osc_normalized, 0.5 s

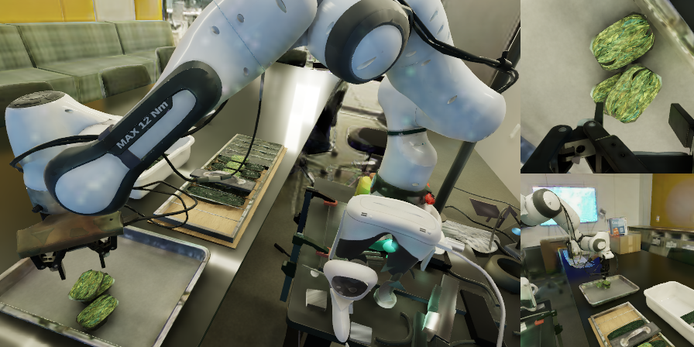R 551 455 93, 1 -2 -100, 60 80 -1, 64. Camera 123 716 586, 28 -82 -50, -92 -38 12

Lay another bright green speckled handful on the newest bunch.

[-0.008, 0.017, -0.051, 0.007, 0.004, -0.538, -0.46]
